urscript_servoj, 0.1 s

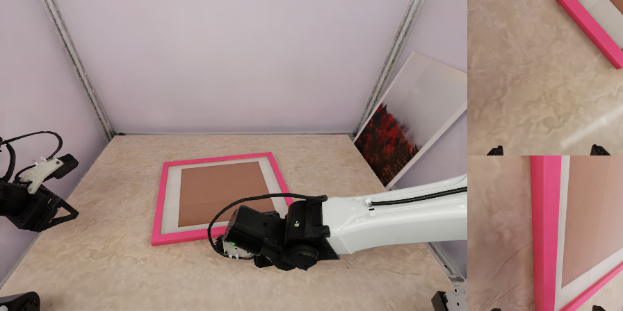R joints 74 102 66 -34 35 -33, 199 -59 88, 62 11 -77, 76 14 63, 55. L joints 11 51 52 -66 19 37, 204 383 183, 44 -24 -86, -50 -87 -1, 54. Camera -86 3 579, 77 0 -64, 0 -100 0
servoj([1.2989, 1.7839, 1.1605, -0.5984, 0.6121, -0.5757]) # right
rq_move(101) # right
servoj([0.1935, 0.8980, 0.9148, -1.1604, 0.3335, 0.6433]) # left
rq_move(103) # left

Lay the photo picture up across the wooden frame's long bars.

servoj([1.2284, 1.6208, 0.9914, -0.4531, 0.6543, -0.5184]) # right
rq_move(105) # right
